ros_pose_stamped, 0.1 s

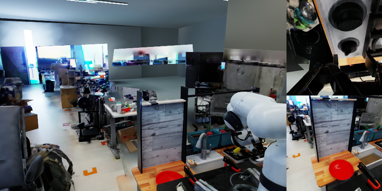R 511 -608 70, 0 -59 -81, 99 -11 8, 51. Camera -351 598 763, 93 -30 -22, -31 -95 0
pose: {position: {x: 0.5109, y: -0.6077, z: 0.0699}, orientation: {x: 0.716, y: 0.625, z: -0.202, w: 0.236}}
gripper: {position: 0.0512}

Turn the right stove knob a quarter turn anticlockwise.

pose: {position: {x: 0.5125, y: -0.6098, z: 0.0720}, orientation: {x: 0.716, y: 0.625, z: -0.200, w: 0.237}}
gripper: {position: 0.0504}
